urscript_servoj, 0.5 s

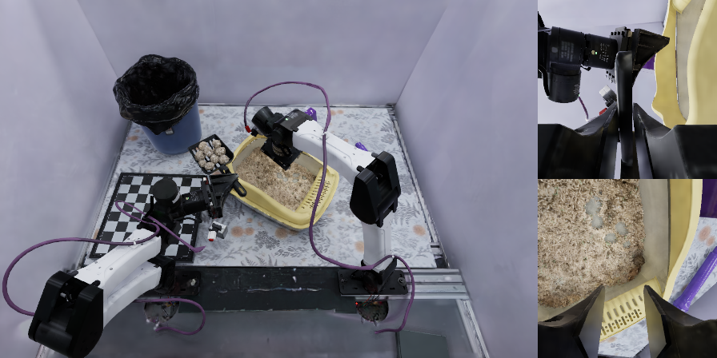R joints 43 114 105 -64 19 -10, 347 -68 158, 44 -5 -90, 68 -63 37, 38. L joints -21 48 13 33 51 94, 229 100 223, 31 -95 -3, 2 4 -100, 12. Camera -193 19 887, 54 -2 -84, -1 -100 2
servoj([0.7477, 1.9911, 1.8373, -1.1143, 0.3353, -0.1692]) # right
rq_move(141) # right
servoj([-0.3682, 0.8459, 0.2188, 0.5820, 0.8912, 1.6324]) # left
rq_move(219) # left

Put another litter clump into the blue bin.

servoj([0.7285, 2.1931, 1.7787, -1.1717, 0.5747, -0.2613]) # right
rq_move(145) # right
rq_move(255) # left
